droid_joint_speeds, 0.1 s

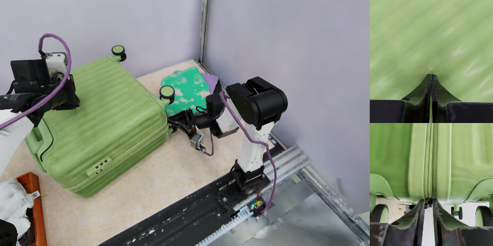R joints -6 101 23 57 -78 -109, 335 -182 123, 30 95 -7, 5 6 100, 12. L joints -25 102 99 -31 -1 1, 465 95 270, 75 -34 -57, -41 -91 -1, 0. Camera -114 3 753, 52 -29 -80, -49 -87 0

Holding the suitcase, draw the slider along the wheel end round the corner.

[0.00, -0.05, 0.01, -0.08, 0.01, -0.01, 0.94, 0.00, 0.00, 0.01, 0.00, -0.01, -0.01, 1.00]
